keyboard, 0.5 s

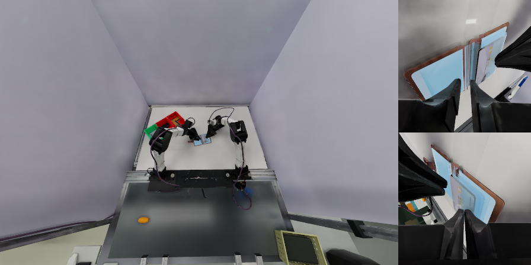R 76 928 513, -79 58 -19, 56 81 14, 0. L -1 931 490, 63 75 18, 73 -66 19, 16. Camera 954, 0 86 51, 100 0 0

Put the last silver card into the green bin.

L> s1
